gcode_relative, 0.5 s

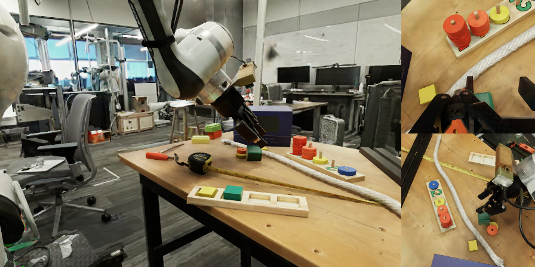R 616 105 71, 58 -38 -72, -74 -62 -27, 55. Camera 63 -305 233, 62 75 -21, 77 -64 -2

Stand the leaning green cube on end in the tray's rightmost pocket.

G91 G1 X-4.8 Y21.8 Z-13.8 A-1.2 B-2.2 C2.9 S54.3
